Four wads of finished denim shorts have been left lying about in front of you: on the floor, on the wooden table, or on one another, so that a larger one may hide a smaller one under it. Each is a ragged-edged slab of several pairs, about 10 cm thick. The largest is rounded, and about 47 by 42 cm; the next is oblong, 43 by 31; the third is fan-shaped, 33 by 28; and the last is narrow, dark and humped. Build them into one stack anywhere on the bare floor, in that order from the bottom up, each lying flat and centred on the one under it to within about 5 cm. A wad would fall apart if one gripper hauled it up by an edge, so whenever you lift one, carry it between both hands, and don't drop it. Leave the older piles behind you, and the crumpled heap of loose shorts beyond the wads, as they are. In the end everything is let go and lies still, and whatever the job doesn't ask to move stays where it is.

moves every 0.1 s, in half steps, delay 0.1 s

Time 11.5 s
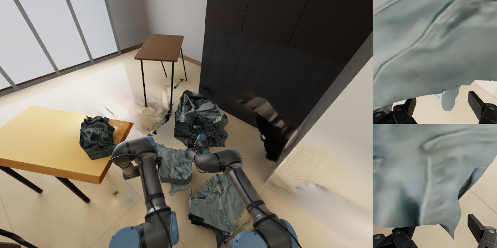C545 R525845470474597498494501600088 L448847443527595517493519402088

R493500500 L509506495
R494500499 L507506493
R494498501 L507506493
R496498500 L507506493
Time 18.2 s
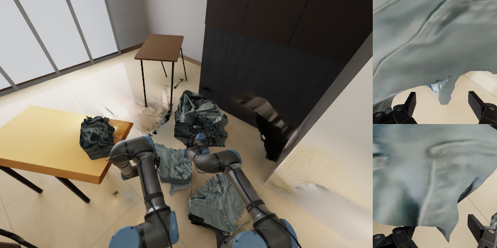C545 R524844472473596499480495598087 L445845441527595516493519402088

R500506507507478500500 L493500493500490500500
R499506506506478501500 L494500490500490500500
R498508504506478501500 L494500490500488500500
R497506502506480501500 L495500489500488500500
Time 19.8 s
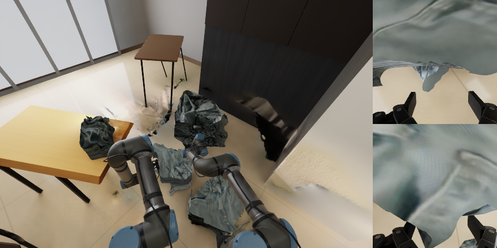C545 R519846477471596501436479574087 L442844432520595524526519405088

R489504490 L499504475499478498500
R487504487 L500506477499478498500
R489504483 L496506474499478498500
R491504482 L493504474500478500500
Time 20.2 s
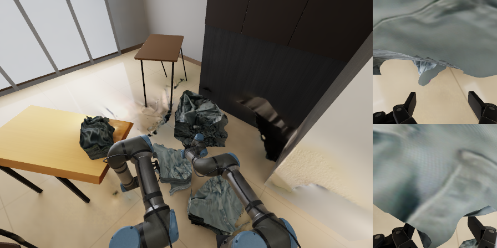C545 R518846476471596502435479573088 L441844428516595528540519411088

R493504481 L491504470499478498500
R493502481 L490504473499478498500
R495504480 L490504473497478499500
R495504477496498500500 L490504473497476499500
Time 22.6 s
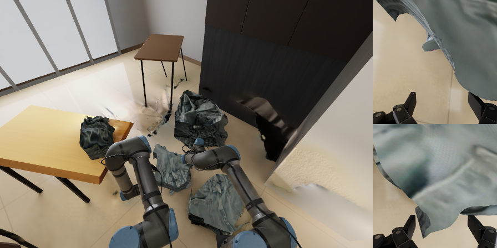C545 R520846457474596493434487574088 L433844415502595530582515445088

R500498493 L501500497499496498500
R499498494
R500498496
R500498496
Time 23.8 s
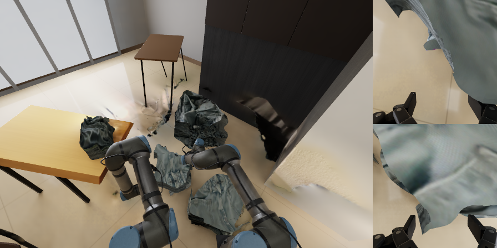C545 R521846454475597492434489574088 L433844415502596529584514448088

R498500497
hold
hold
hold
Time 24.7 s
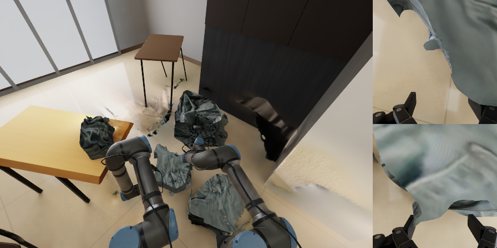C545 R521846456475596490433490573088 L433843415502595530585514450088

R492506510499494498500 L507502493
R489506509497494499500 L507502493499498498500
R489506509 L506502491499496498500
R492506510497494499500 L505502492
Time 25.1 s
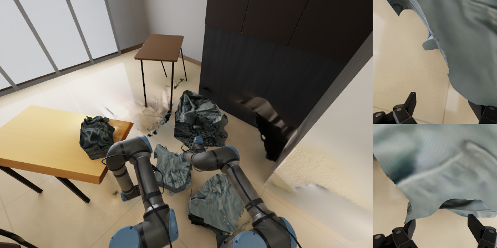C545 R519846458476596489430491571088 L434843414501596530586514451088

R489504509 L506502494500496500500
R489504509497494499500 L506502494
R489506509499494498500 L507504493498496501500
R489506509499494498500 L509504495
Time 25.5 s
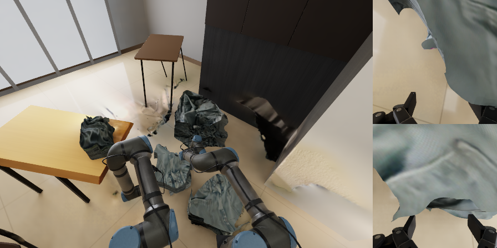C545 R517846461476596487428492569088 L435843413501596530587514453088

R493506504 L507504496
R493504504498496501500 L505502497500498500500
R494504501 L505502497
R492504503497496499500 L507502496
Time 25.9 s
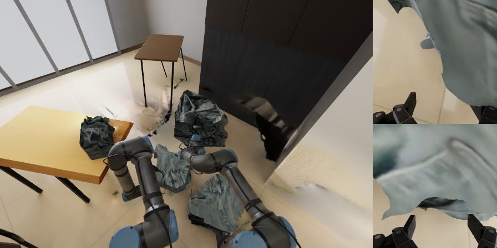C545 R516846462477596486426492567088 L436844413500596529588514454088

R492506503 L504504495500498500500
R493506504499496498500 L504504495
R495506503 L504502495
R497504502 L505502497499498498500
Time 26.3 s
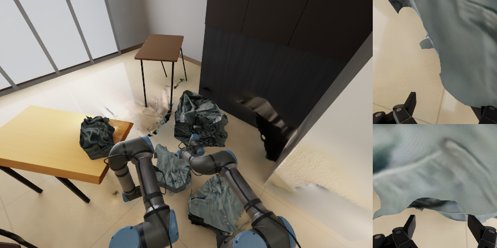C545 R514847463478596485425493566088 L437844413500596529588514455088

R494504499 L504502500
R497504495 L504502502
R497504492 L503500505
R499502494 L503500505
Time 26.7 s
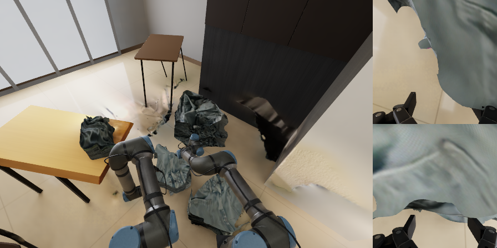C545 R513847463478596485425493565088 L438844412500596529589513456088

R497498499 L502500503
R496496500 L500500504
R496498498 L500498504
R497498499 L500500504
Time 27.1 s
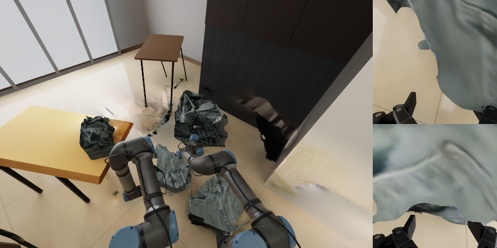C545 R513847462478596485425493565088 L438844413500596529589513456088

R497498499 L503498505
R497498499 L501498506
L503500505
R496498498 L500498507
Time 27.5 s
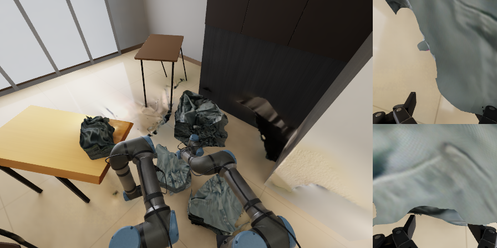C545 R513847462478596485425493565088 L439844413500596529589513456088

R495498496 L501498506
R495498496 L501498506
R495496496 L501496506
R496494498 L501492506
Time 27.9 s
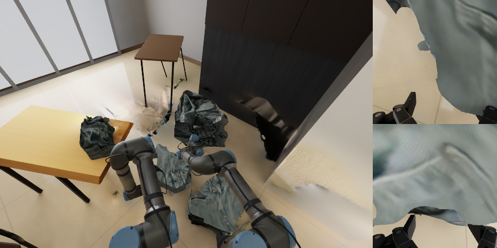C545 R513847462478596485425493566088 L438844413500596528589513456088

R496494498 L501492506
R494496499 L503492508
R493494500 L501494509
R494496501 L501494509
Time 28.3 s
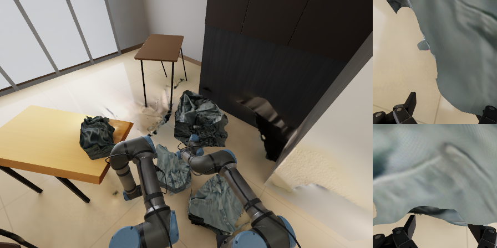C545 R513847461478596485425493566087 L439844413500596528589513456087

R493496500 L501494509
R494496501 L501494509
R494498499 L501496509
R494496499 L501496509
R493498500 L501496509
R494498499 L503496508
R493496500 L503496508
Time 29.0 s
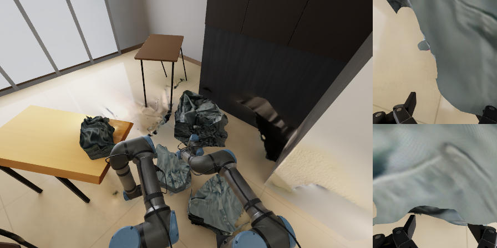C545 R513847462478596485425493566087 L438844413500596528589513456087

R494498499 L501496506
R494498499 L503496508
R494498499 L503496508
R493498497498496501500 L503494508
R492500495 L503494508503496501500
R492498495 L503492508
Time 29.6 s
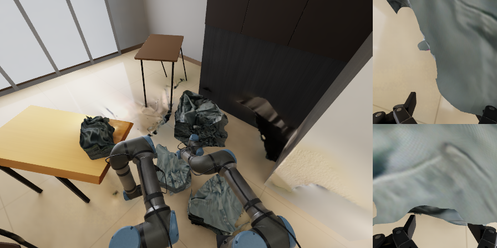C545 R513847462478596485424493565087 L438844413500596528589513456087

R492498495 L502490511
R494494494 L504486510
R492488495 L503480512
R491474496 L505468511
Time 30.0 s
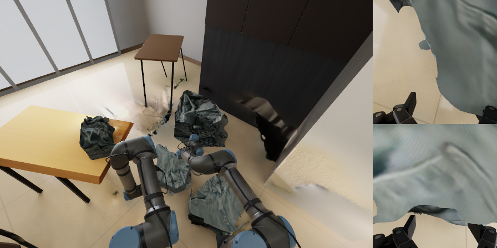C545 R513846462478596484424494565087 L438843413499596528589514457087

R492464498 L503458512
R492452498 L503448512
R492448498 L503446512
R491464496 L505462511
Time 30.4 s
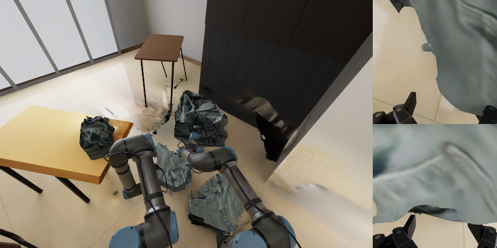C545 R513840462479596484424494565087 L438837413499596528589514457087

R492484498 L503480512
R491498496 L504494510
R491500496 L504494510
R491500496 L504494510
R491500496 L504494510
R492500495 L504494510
R492500495 L504494510
R502500487 L509494506502504499500
R509500480 L515494502
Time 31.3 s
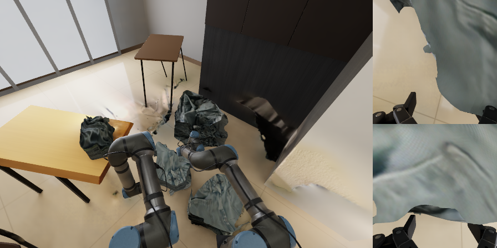C545 R513837462478596485424493565087 L438834413499596528589514457087

R516500473498502501500 L522494501502506499500
R514496477501504502500 L521492503503506498500
R514498477 L521492503503506498500
R514496477500504500500 L523492502503506498500
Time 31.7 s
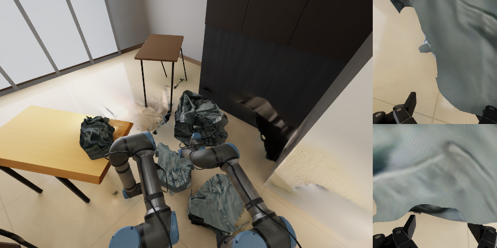C545 R517837458478596485425493566087 L441834411500596527588513455087

R516498476 L523494502504506500500
R516496476498504501500 L521494503504506500500
R514498477 L522496501503504498500
R513496475499504503500 L525496499502504499500
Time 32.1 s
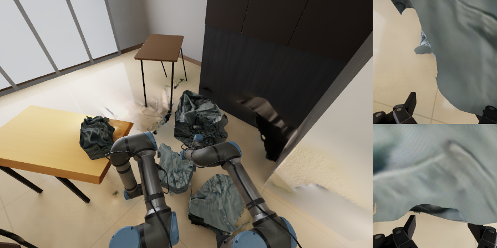C545 R522837454478597486427494568087 L444834410500596528587514452087

R513496475 L525496499502506499500
R511496477499504503500 L523496500503506498500
R511498477498504501500 L522496498503506498500
R513496475 L525496499503506498500
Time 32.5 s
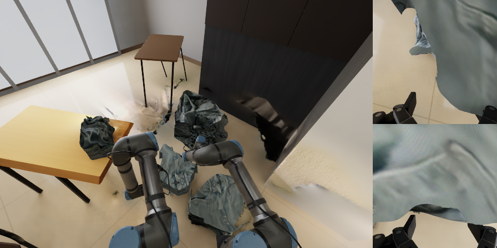C545 R526837450478597487429493570087 L447834409501596528585514450087

R513496475498504501500 L525498499502506499500
R514496477 L523498500
R513498475499504503500 L523498500503504498500
R513498475 L524496497503506498500
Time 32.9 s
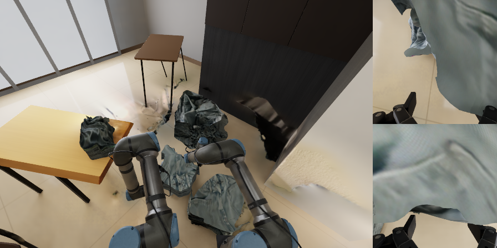C545 R530837447478597487431494572087 L450834407502596528584514448087

R515498474499504503500 L524498497503506498500
R514496477499504503500 L525496499502506499500
R514496477 L525498499502506499500
R513496475499504503500 L524496497502506499500
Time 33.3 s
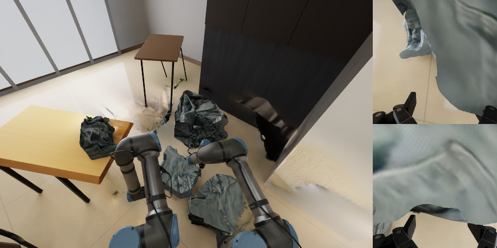C545 R534837442477597488433493574087 L453834406503596528582514445087

R513496475 L524496497502506499500
R513496475498504501500 L525496499503506498500
R514496477498504501500 L525498499503506498500
R514498477 L525498499503506498500
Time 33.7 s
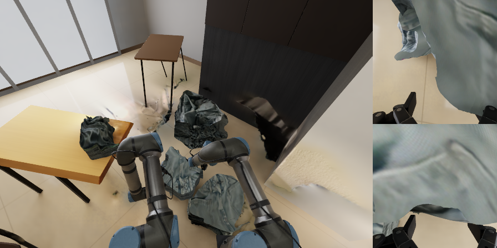C545 R539837438477596488435494576087 L456834404503596528581514442087

R516498476499504503500 L527498498
R514498477 L524498497501506497500
R514496477499504503500 L524498497
R514496477501504502500 L526498496502506499500
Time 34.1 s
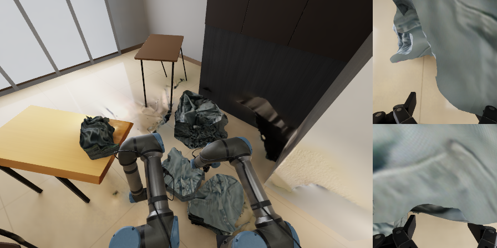C545 R543838434476596489438494578087 L459834402504596528579514440087

R516496476501506502500 L527496498502506499500
R514498477 L524496497502506499500
R514498477498504501500 L525498499503506498500
R515496479 L525496499503506498500
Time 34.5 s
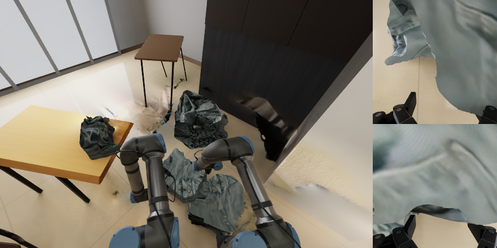C545 R547838430476596490440493580087 L463834401505596527577514438087

R516496476498504501500 L527498498503506498500
R514498477 L526496496
R516498476501504502500 L525496499502504499500
R516498476501504502500 L527496498501506497500
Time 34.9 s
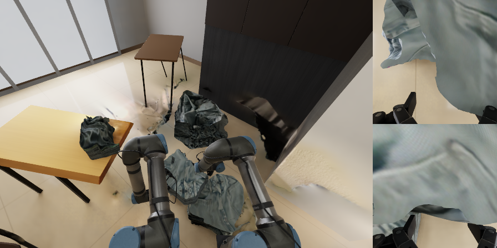C545 R551837427476597490442494582087 L466834399506596528575514436087

R516498476499504503500 L527498498502506499500
R515498479498504501500 L525496499502506496500
R515496479 L525496499503506498500
R514496477499504503500 L524498497501506497500
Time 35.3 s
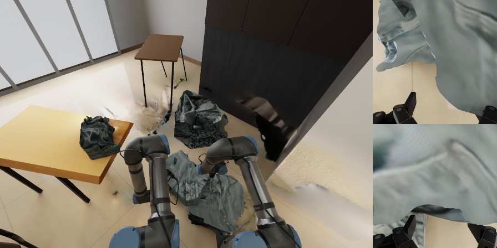C545 R555838422475597491445494583087 L469834398507596527573514433087

R516498476499504503500 L527498498502506499500
R514498477 L526498496
R514496477501504502500 L524496497502504499500
R514496477501504502500 L526498496502506499500
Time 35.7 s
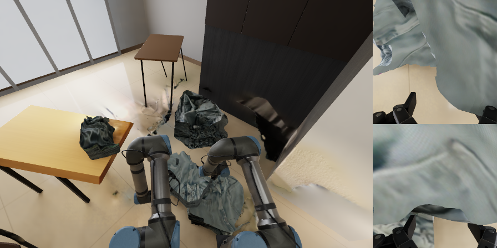C545 R559838419475596492447494585087 L472834397507596527571514431087

R515498474 L526498496502506499500
R515498479498504501500 L526498496503506498500
R514498477 L526498496502504496500
R514498477498504501500 L527498498502506496500
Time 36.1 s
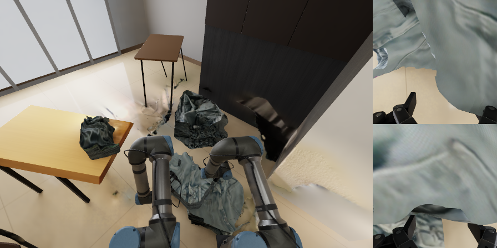C545 R563837414475596493450493586087 L476834395508596527569514429087

R516498476501504502500 L528498497501506497500
R516498476 L528498497502506499500
R516498476501504502500 L527498495502506499500
R516498476498504501500 L527498495502506499500
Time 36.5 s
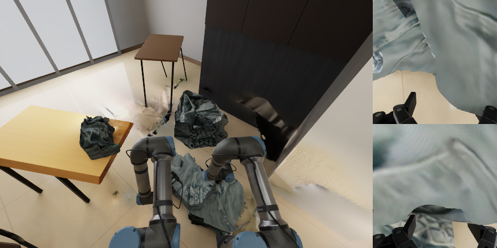C545 R567838410475597494453493588087 L480834393509596527567514427087

R516498476 L527498495501506497500
R517498478498504501500 L527498495501506497500
R516498476 L527498495
R516498476501506502500 L528498497502506499500
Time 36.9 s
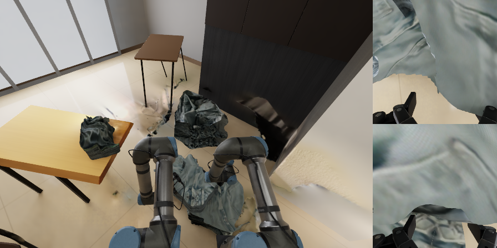C545 R571838406475597494455494589087 L483834392510596526565514425087

R516496476 L528498497502506499500
R514498477499504503500 L527498498502506499500
R516498476499504503500 L526498496502506496500
R516498476 L527498495502506496500
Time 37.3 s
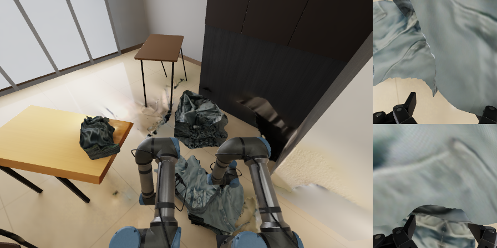C545 R575837402475597495458493590087 L487834391510596526563514423087

R517498475499504503500 L529498494501506497500
R515498479498504501500 L527498495
R514498477 L526498496502504499500
R516498476501504502500 L525496499503506498500
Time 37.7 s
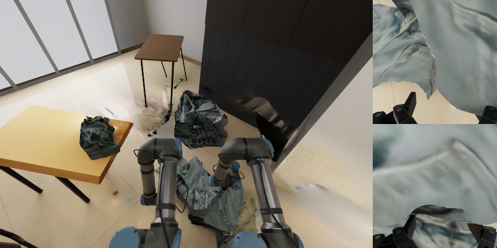C545 R579838398474596495461494592087 L491835388512596525560513421087

R517498475501504502500 L528496499503506498500
R516498476 L527498495501506497500
R516500476498504501500 L527498495
R516500476498504501500 L529498494501506497500
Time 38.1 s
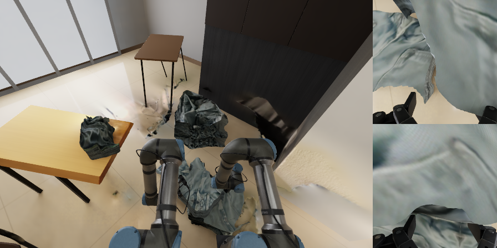C545 R583837394474596497463493593087 L494834388513596526558514420087

R517500475501506502500 L529498494501506497500
R515500474 L527498495502506499500
R515500474501504502500 L527498495502506499500
R516500473498504501500 L527498495
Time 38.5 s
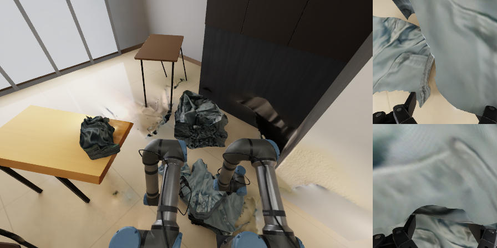C545 R587837390474596498466493594087 L498834386514596525555514418087

R518502472 L528498497501506497500
R516502473498504501500 L528498497
R515502474499504503500 L527498498501506497500
R516500473499506503500 L528496497
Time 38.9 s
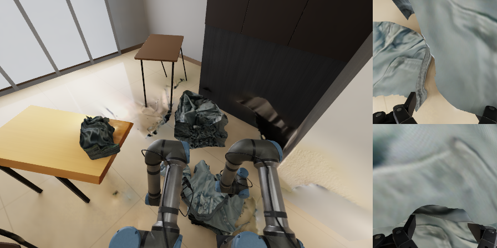C545 R591837386474597499469493595087 L502835384514596524553514416087

R516502473 L528496497502506499500
R516500473500504500500 L528496497
R516502473500504500500 L527496498502506499500
R517502471498506501500 L528496499501506497500
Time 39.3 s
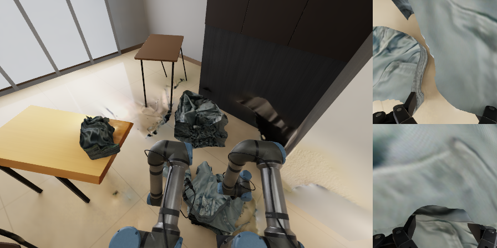C545 R595837382473596499472493596087 L506835383515596524550514415087

R518502472 L529496498501508497500
R516500473499504503500 L529496498502506499500
R516500473501504502500 L529494498502506499500
R516500473501506502500 L528494499
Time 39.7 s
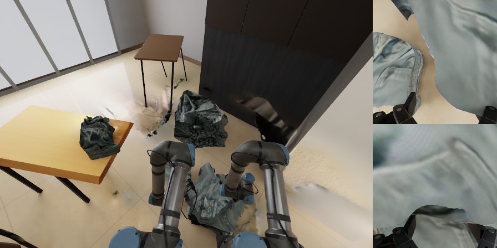C545 R599837377474596500475493597087 L510835381516596523547513413087

R515502472 L528494499501506497500
R516502473498504501500 L529496498502504496500
R516502473 L529496498503506498500
R518502472498504501500 L531496497503506498500
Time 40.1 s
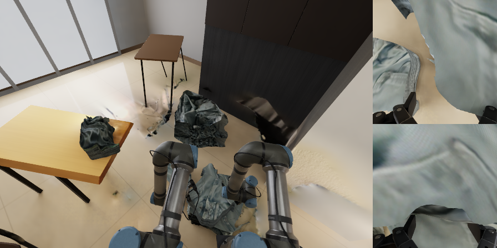C545 R603837373474596501478493597087 L514835380516596523545513411087

R515500472499504503500 L530498495502506499500
R514502473499506503500 L528498497
R515500474 L528498497499504498500
R515502472498504501500 L528496497501506497500
